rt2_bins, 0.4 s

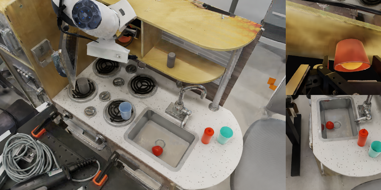R 716 137 274, 62 25 -74, -38 92 0, 76. Camera 189 -356 896, 46 35 -82, 61 -79 0

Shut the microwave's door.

0 93 108 144 128 128 128 35
